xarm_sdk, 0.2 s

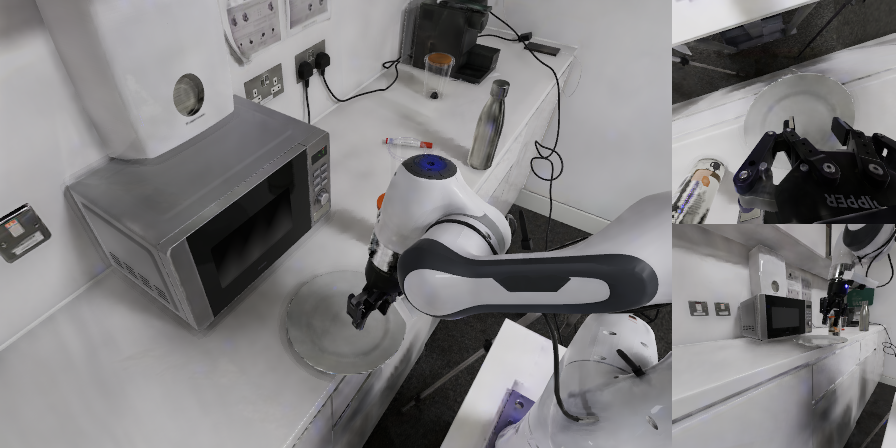R 358 50 95, 13 12 -98, 26 95 15, 57. Camera 149 442 769, 42 -57 -70, -81 -58 -1
arm.set_servo_cartesian([358.3, 49.6, 94.6, 171.2, 5.1, 163.8])
arm.set_gripper_position(558)

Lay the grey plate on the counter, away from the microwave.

arm.set_servo_cartesian([355.9, 11.8, 100.1, 161.7, 6.6, 161.5])
arm.set_gripper_position(429)
